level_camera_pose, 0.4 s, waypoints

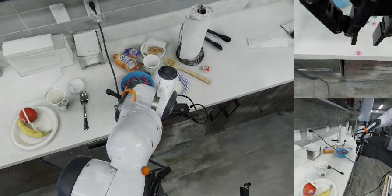R 73 960 414, 0 100 1, 95 0 31, 33. Camera 1037, 0 89 45, 100 0 0
R518740354500600501595500531033

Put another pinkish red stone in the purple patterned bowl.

R518757353500600501595500531024
